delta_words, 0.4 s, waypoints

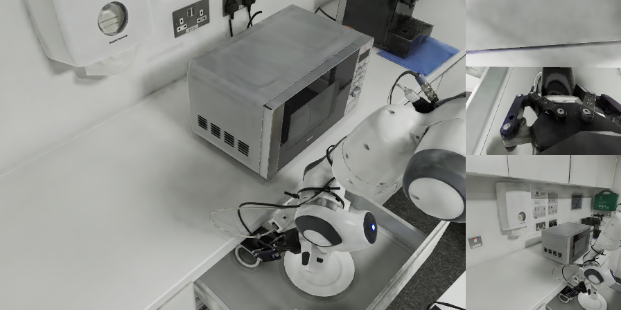R 87 1001 650, -63 71 33, 61 18 77, 88. Camera 848, 0 71 70, 100 0 0

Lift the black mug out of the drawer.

R left 5 down 10 away 6 cw 1 tipleft 1
